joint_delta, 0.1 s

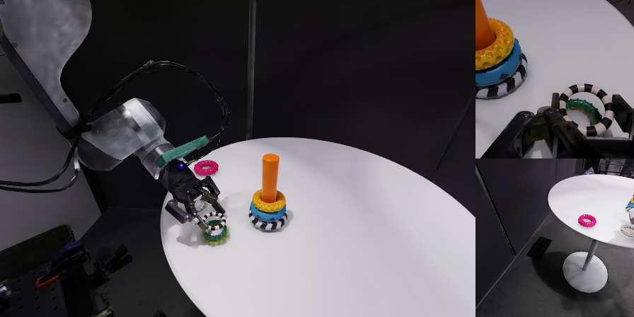R joints 4 19 5 -139 -78 122 -26, 464 -105 57, 15 -81 -57, -98 -20 2, 59. Camera 252 -417 428, 60 64 -48, 72 -69 -2

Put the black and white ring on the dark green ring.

R501523499511489504525460
